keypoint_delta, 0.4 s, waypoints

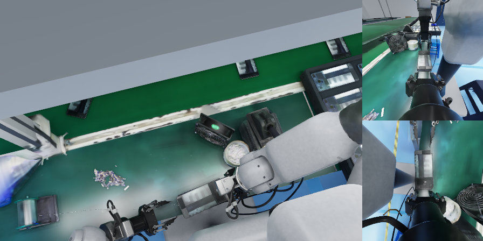R 161 1025 92, -8 100 -4, -37 1 93, 40. L -27 1018 22, 72 62 31, 38 1 -92, 48. Camera 1042, 0 95 30, 100 0 0

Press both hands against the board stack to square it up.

R494500499499500504503500496 L506501502498498506504499492
